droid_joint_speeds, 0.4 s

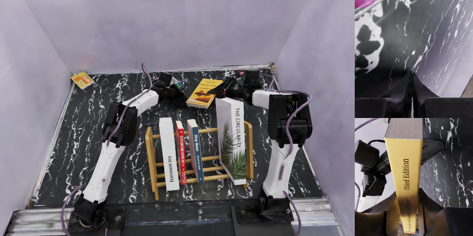R joints -2 123 78 8 -53 61, 492 -163 107, 50 78 -37, -22 -30 -93, 19. L joints -26 153 124 -16 25 -66, 531 -67 11, 39 -66 -64, 30 -56 77, 0. Camera -119 4 830, 56 -1 -83, -4 -100 -2

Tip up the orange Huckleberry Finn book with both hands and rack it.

[0.00, -0.01, 0.00, -0.02, 0.01, -0.02, 0.95, 0.00, 0.00, 0.00, 0.00, 0.00, 0.00, 1.00]
